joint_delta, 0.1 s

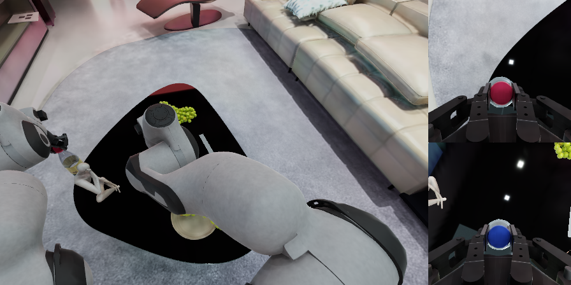R joints 23 28 -1 -96 1 148 -46, 712 36 227, 37 15 -92, 37 -93 0, 28. L joints -9 49 32 -67 -31 133 -32, 835 411 230, 40 8 -92, 19 -98 0, 28. Camera 217 -43 865, 60 -16 -78, -26 -97 0

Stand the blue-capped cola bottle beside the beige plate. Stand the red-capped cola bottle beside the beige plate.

R499497500500500498499472 L499498501502501496498472
